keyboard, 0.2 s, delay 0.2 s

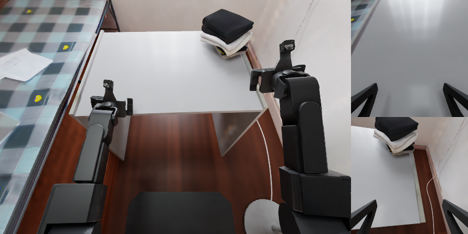R 312 382 389, 12 53 84, 99 -17 -3, 99. L -241 518 382, -9 54 84, 99 13 2, 99. Base. Camera 572, 0 86 50, 100 0 0

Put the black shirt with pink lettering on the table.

B 10 0 0.0
